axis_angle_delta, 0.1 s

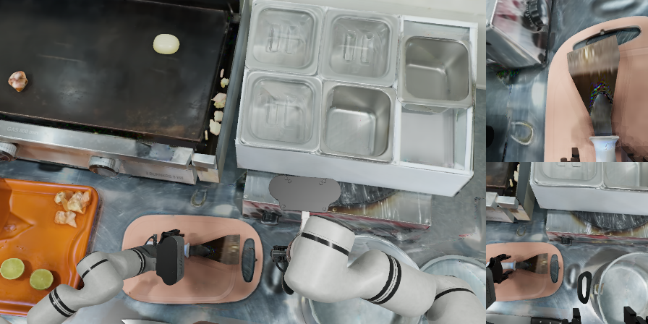R 256 -73 418, 25 3 -97, 12 -99 0, 54. L 334 193 35, 44 -28 -85, -90 -10 -43, 52. Camera 2 -21 1329, 41 7 -91, 17 -99 0

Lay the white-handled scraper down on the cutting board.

right position: 0.0 0.0 0.0; rotation: 0.85 0.17 -0.49 0.1; gripper: 5.4
left position: -0.8 0.2 2.9; rotation: 0.03 -0.99 0.11 0.4; gripper: 5.3
